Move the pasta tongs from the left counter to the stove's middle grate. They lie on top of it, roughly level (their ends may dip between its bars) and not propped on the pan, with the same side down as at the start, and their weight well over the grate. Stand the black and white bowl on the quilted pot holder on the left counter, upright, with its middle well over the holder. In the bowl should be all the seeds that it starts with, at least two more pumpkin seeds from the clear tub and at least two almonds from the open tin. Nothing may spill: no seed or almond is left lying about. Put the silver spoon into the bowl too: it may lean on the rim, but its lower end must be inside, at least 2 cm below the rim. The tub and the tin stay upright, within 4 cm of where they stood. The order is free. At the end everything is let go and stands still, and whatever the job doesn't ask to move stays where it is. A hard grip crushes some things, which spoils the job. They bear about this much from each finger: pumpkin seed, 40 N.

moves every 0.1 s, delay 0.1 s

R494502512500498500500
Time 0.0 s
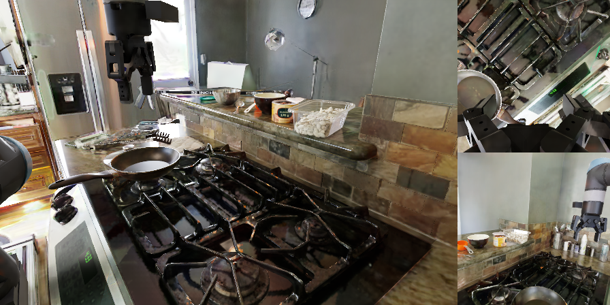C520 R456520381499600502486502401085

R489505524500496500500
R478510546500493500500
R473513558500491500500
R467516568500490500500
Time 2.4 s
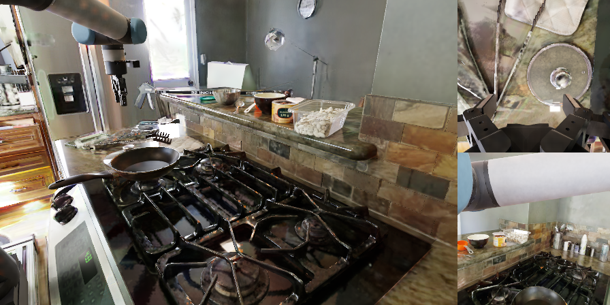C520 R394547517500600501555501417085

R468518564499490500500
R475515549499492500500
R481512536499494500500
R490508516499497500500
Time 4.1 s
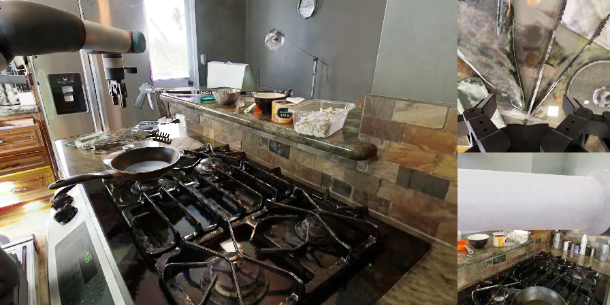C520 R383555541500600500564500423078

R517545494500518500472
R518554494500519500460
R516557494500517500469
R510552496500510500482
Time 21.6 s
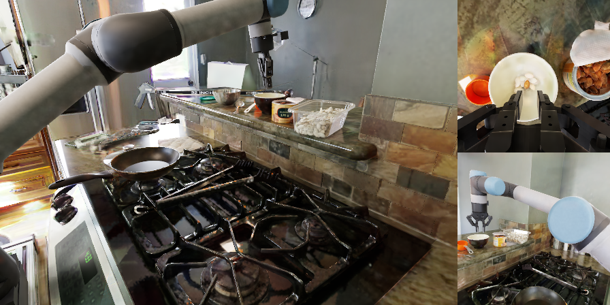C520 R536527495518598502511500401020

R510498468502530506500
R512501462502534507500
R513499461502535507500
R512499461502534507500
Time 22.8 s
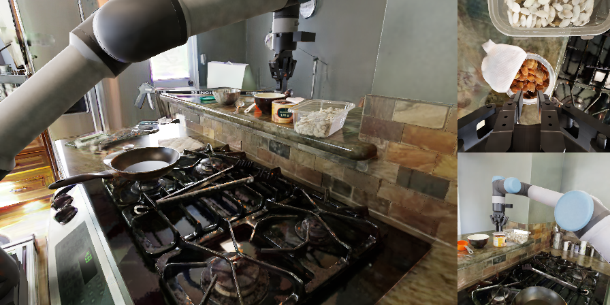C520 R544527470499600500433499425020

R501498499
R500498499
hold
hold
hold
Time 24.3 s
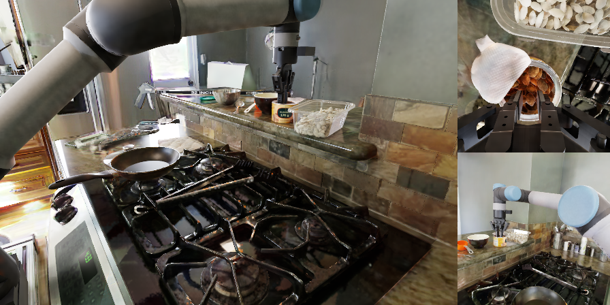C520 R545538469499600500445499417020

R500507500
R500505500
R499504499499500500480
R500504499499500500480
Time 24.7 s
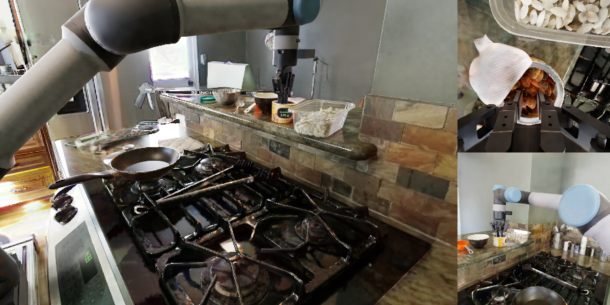C520 R545539469500600500445500417020

R499505499500500500480
R499505500500500501490
R499496500500500501489
R500488500499500501489
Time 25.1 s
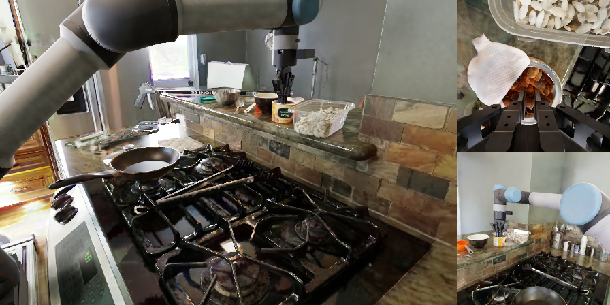C520 R545538469500600500445500417011

R500479500
R500476500
R500478501
R500482501
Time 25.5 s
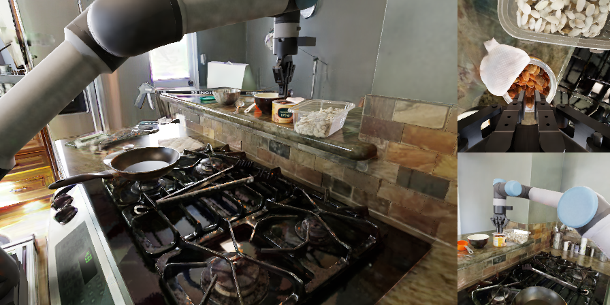C520 R545529469500600500444500417011

R500493501
hold
R500506501
R500505501
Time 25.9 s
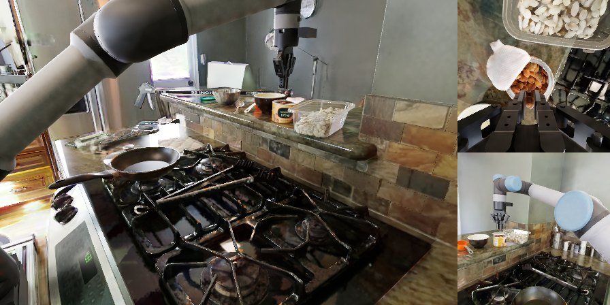C520 R545525469500600500444500417011

R500506501
R499504501
R500503501
hold
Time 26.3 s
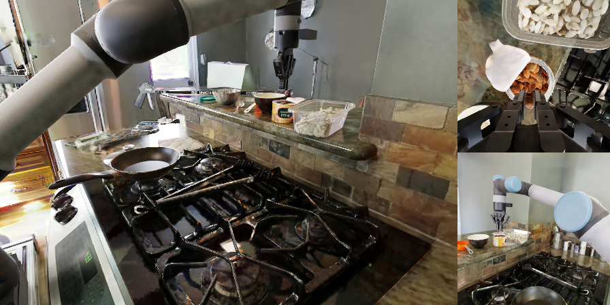C520 R545526469500600499444499417011

hold
hold
hold
R496499509500495498490
R493499518499490496490
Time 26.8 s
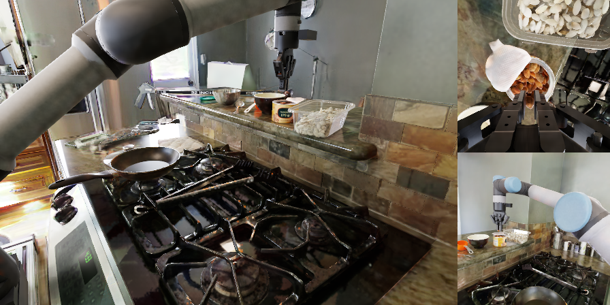C520 R545526469500600499445499417011

R488498534498481493490
R486497543497475491490
R483498551497470489490
R483499553497470488490
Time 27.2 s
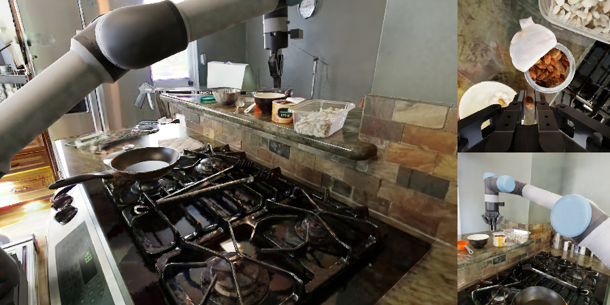C520 R541526479507600498461501408011

R487504544497473490490
R492509534497477491490
R499524520499487495490
R502534515500494498490
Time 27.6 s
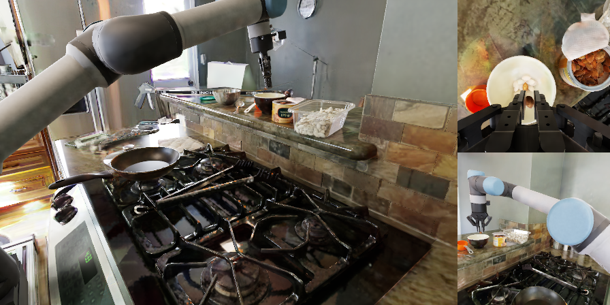C520 R537528496521598499497499400011

R505533507
R506526504
R504515501
R502506500
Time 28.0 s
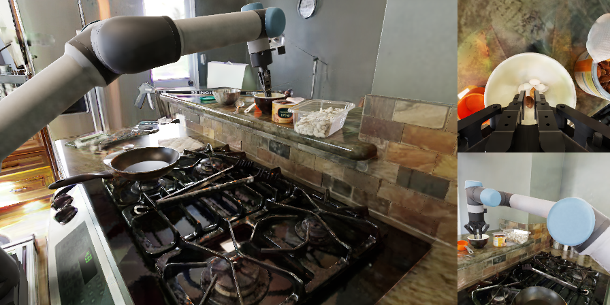C520 R538539499522598499500499400011

R501500499500500500514
R501499499500500500509
R501497500500500499509
hold
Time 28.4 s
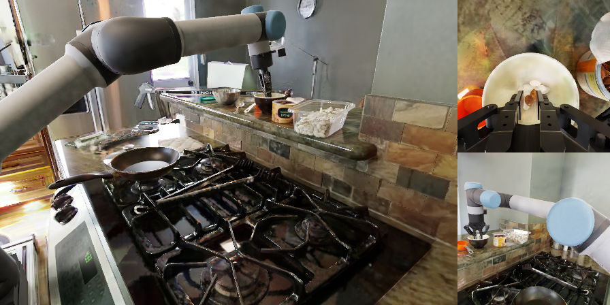C520 R538541499522598499500499400020

R501498499
R500497500
R500497500
R500498500
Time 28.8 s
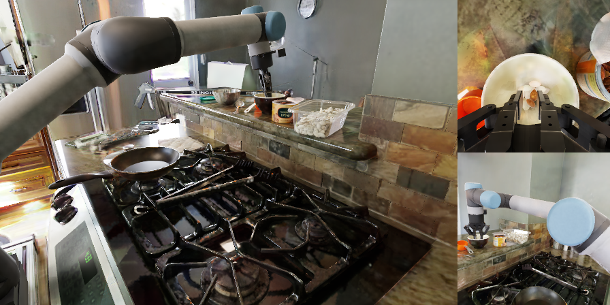C520 R538541499522597499500499400020

hold
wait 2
R497487500
R495476500
R494463495501501500500
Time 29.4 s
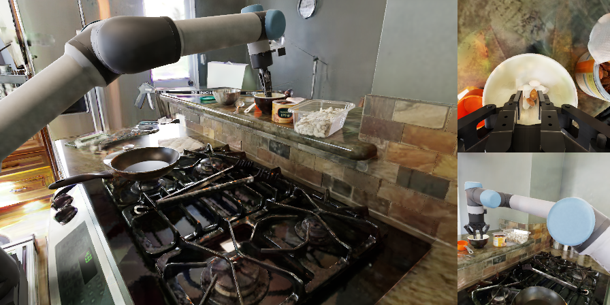C520 R538540499522597499500499400020

R494460490501502501500
R502471473501511503500
R510482459502519504500
R519495443503526506500
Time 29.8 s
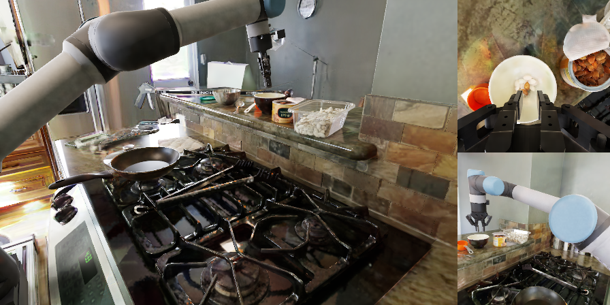C520 R537526493521598499493500400020

R521497437503526506500
R523499433503527507500
R523500433503528506500
R523500433504528506500
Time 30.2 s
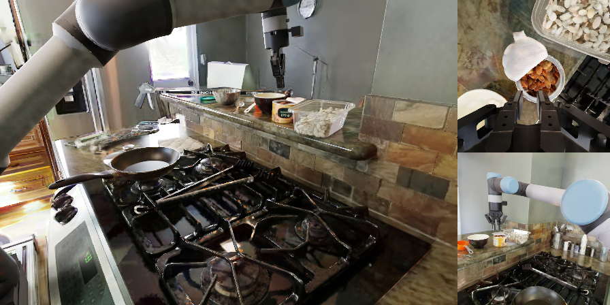C520 R543525474514599497465502406020

R523500433503528506500
R522500436503526506500
R522500439503525506500
R516501453503519505500
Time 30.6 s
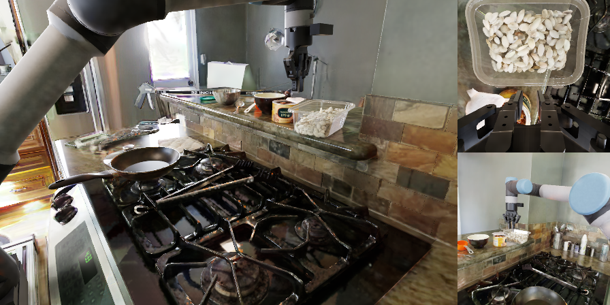C520 R552525447504600498433501426020

R512500464502515504500
R505501483501507502500
R502501492500503501500
hold
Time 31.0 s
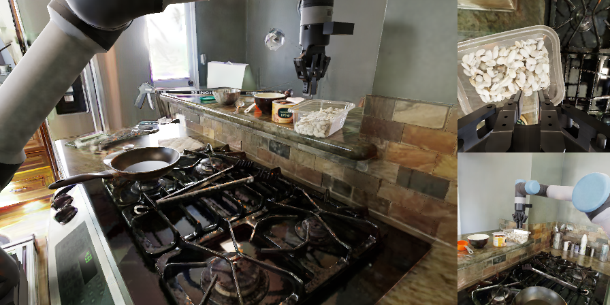C520 R557525436500600500421500438020

hold
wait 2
R502512498500499500500
R504522495500497500500
R504531495
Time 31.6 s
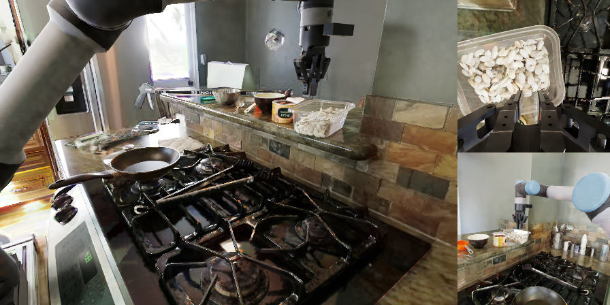C520 R557527436500600500422500437020

R503530496
R501524499
R501516499
R501511499
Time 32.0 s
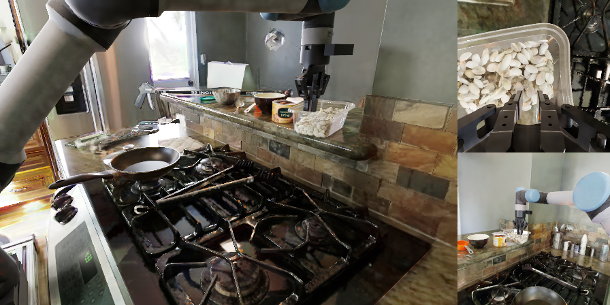C520 R557537435500600499423500436020

R500510499
R500507499
R500503500
R501501500500500500480
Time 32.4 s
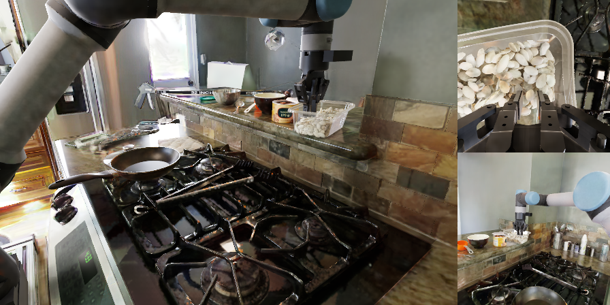C520 R557540435500600500423500436020

R501501500500500500480
R501501500500500500481
R500502499500500501490
R500493499500500501490
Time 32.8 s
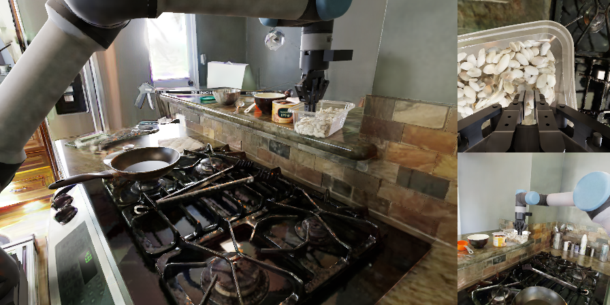C520 R557540435500600500423500436010

R500484500500500501490
R501474500
R501471500
R501473500
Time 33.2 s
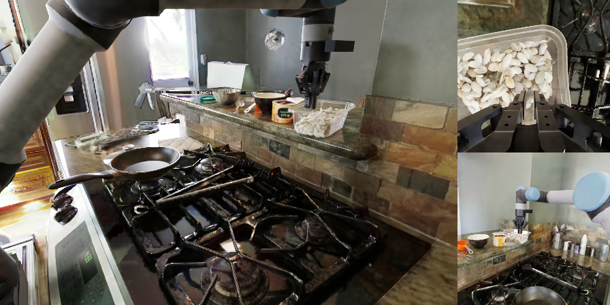C520 R557533434500600500423500436010

R501478500
R501489500
R501497500
R501503500
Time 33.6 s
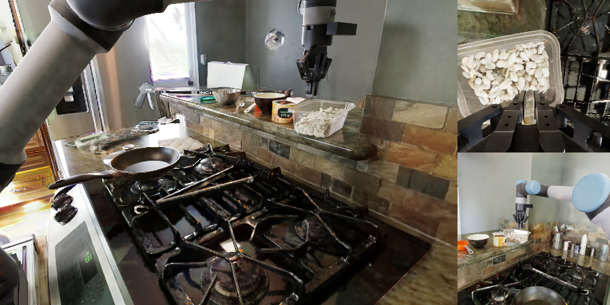C520 R557525434500600500423500436010

R501503500
R501502500
hold
hold
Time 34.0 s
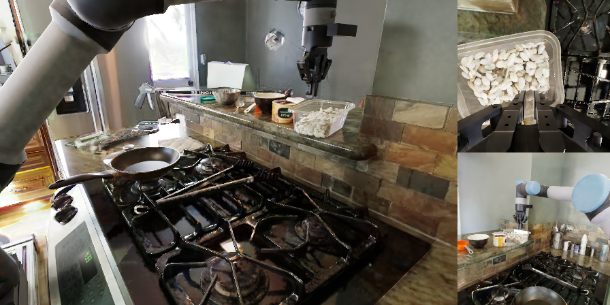C520 R558526434499600500423499436010

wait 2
R496500511499496498490
R492500523499491497490
R484499543498483496490
R480498554498479495490
R476499564497475494490
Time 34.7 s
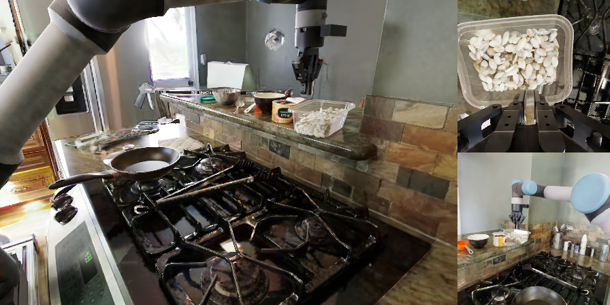C520 R554526444503600498432501427010

R476500566497475494490
R476499568497474494490
R476499568497474493490
R475499568497474493490
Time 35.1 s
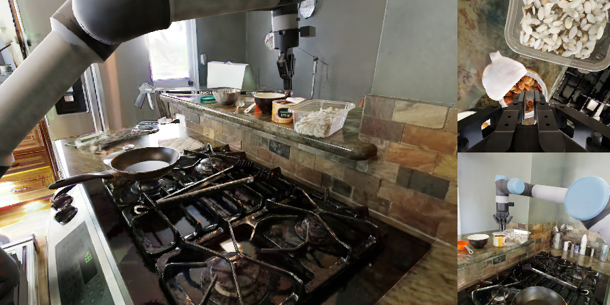C520 R546526467511599497458502409010

R475499568497474493490
R479504563497475494490
R482509557497475494490
R491524539498484496490
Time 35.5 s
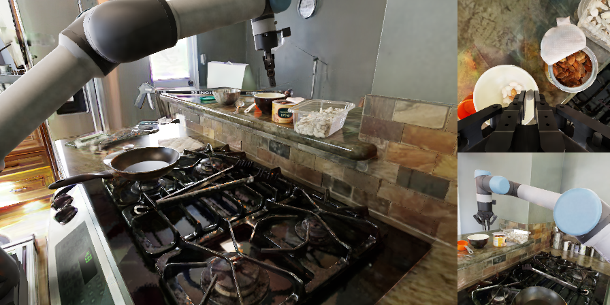C520 R539526490520598499489501401010

R498535525499492498490
R504538510
R504532505
R502518501
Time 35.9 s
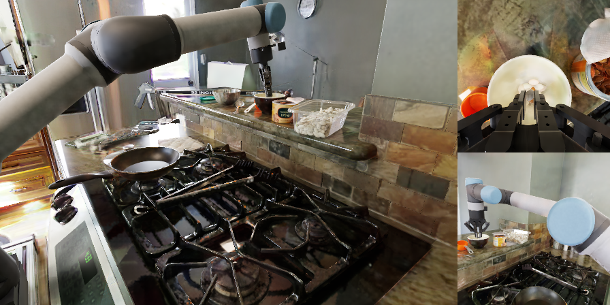C520 R538537498522597500499500400010

R500508501
R500498500500500500514
R500498500500500500510
R499498500500500500510
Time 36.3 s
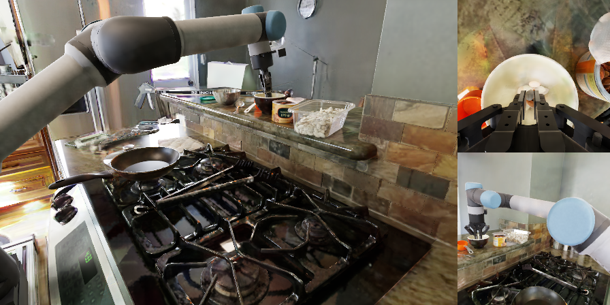C520 R539541498522598499500499400013

hold
hold
R500497501
R500497501
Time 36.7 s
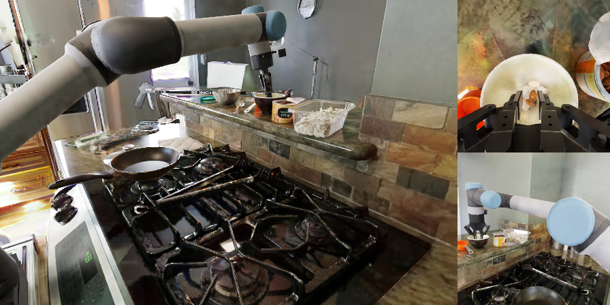C520 R539541498522598499500499400020

hold
hold
hold
R497490500
R494478500
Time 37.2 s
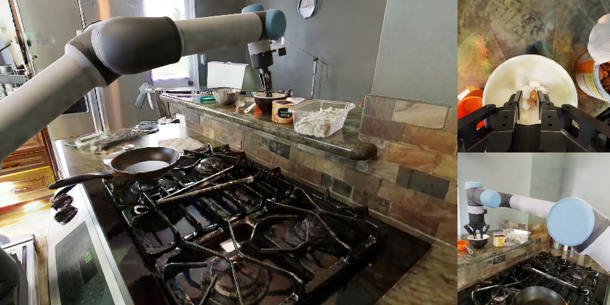C520 R538540499522598499500499400020

R494465495
R495460490500502500500
R505471473501510502500
R513480460502518504500
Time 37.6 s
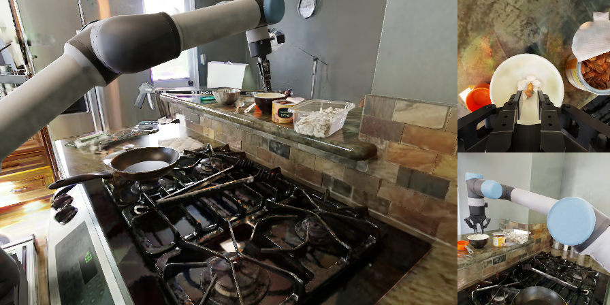C520 R537529496522598499498499400020

R523492443503524506500
R526493438504526506500
R528497433504527506500
R528496434504527505500
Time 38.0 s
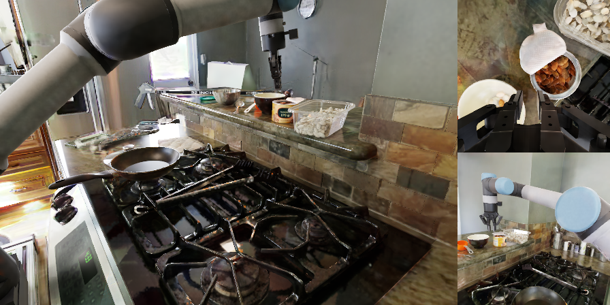C520 R544527477514599497470501405020

R528497434503526506500
R528497434503526506500
R527497437503525506500
R525497440503524505500
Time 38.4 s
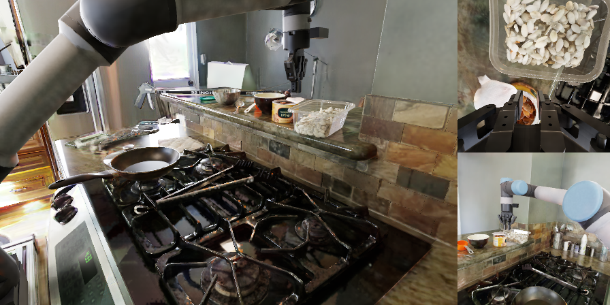C520 R553527454505600497441501419020

R519496454503519504500
R514497465502514503500
R507497482501507501500
R503497491
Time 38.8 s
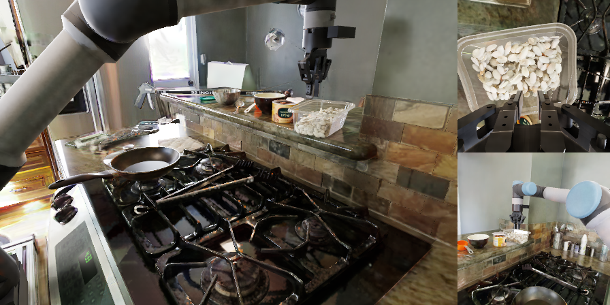C520 R560527439500600499425499434020

R500497498
R500497499
R501497499
R501497499
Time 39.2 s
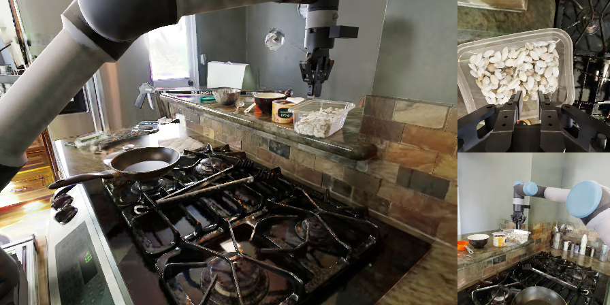C520 R560527438500600499424499435020

R501498499
hold
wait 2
R502510498
R503520496500499500500
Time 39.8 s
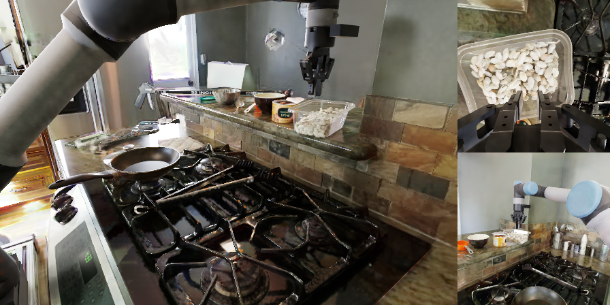C520 R561526437500600499424500435020

R503529496
R502528498
R501522499
R500515499
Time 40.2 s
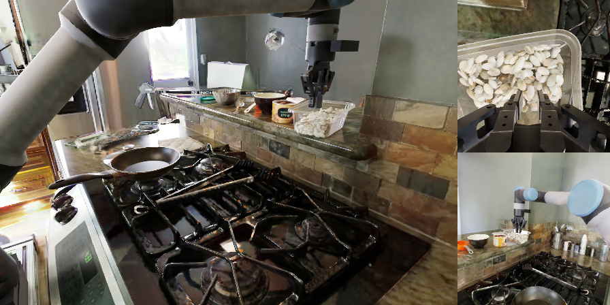C520 R561535436500600499424500435020

R500510499
R500510500
R500507500
R500504500
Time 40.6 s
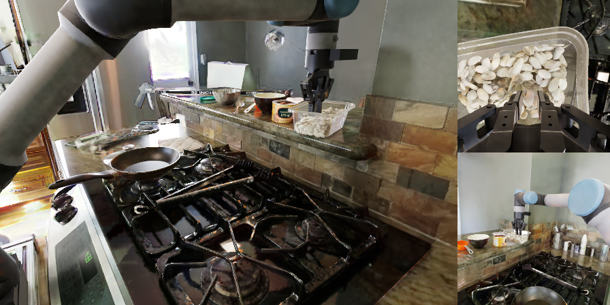C520 R561540436500600499424500435020

R500501500500500501480
R500501500500500501480
R500502500500500500480
R500504500500500500491
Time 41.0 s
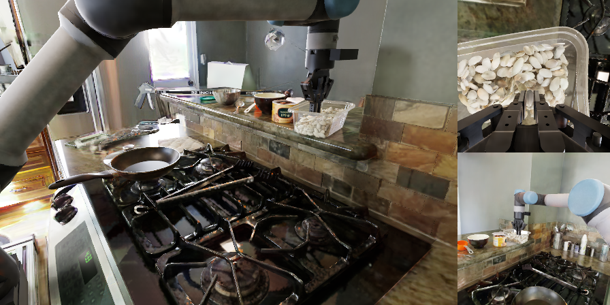C520 R561539436500600500424500435010

R500493500500500500490
R500483500500500501490
R500474500
R500471500
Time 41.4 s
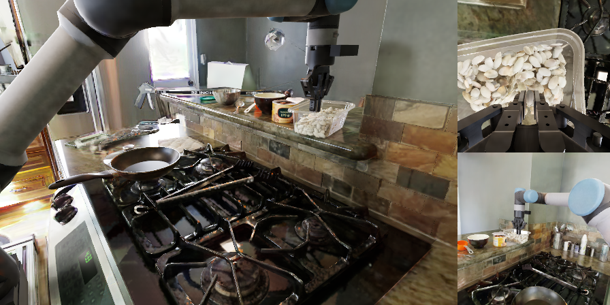C520 R561536436500600500424500435010

R500474501
R500478501
R501489501
R500497501
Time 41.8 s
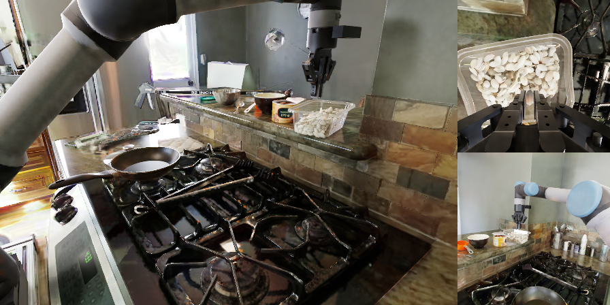C520 R561526436500600500424500435010

R500503501
R500503501
hold
hold
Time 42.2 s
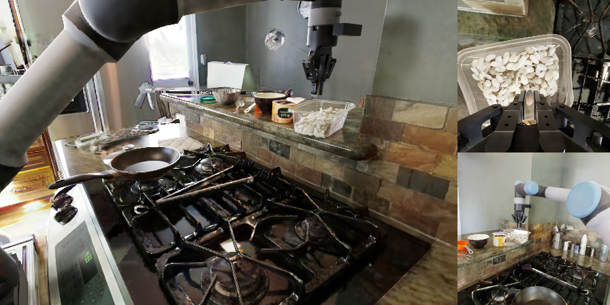C520 R561525436500600500424500435010

hold
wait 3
R495500511499495499490
R490500521499491498490
R482500541498484496490
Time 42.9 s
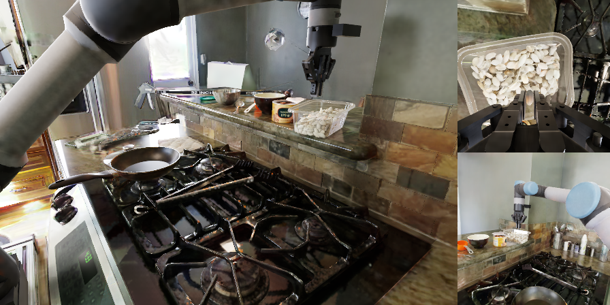C520 R561526438500600499426500433010

R478500552498480495490
R474498562497476493490
R473498563497475493490
R473498565497474493490
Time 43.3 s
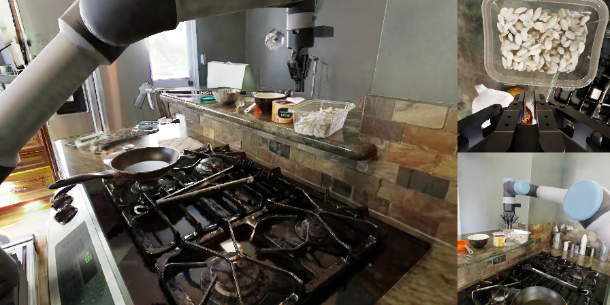C520 R553526457507600497445501417010

R473499565497474494490
R473499565497474494490
R473499565497474493490
R476504559497475493490
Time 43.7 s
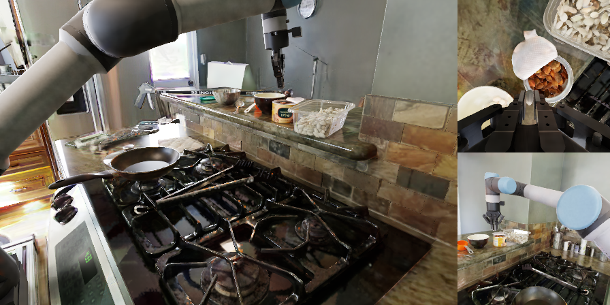C520 R544525477514599497470501405010

R480509553497476494490
R490524536498485496490
R499535524500492498490
R505538508
